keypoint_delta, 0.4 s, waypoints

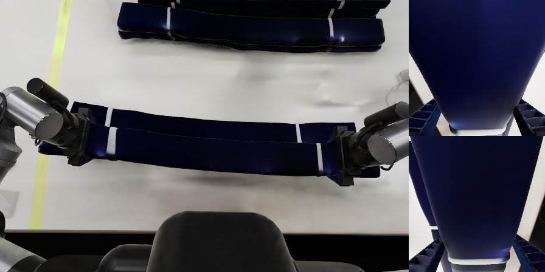R 369 832 128, -4 100 1, 0 1 -100, 96. L -338 831 181, 5 100 -1, 9 0 100, 96. Camera 1003, 0 97 24, 100 0 0

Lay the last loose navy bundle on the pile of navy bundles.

R499507577508501459507500542 L499507577490500461497500542
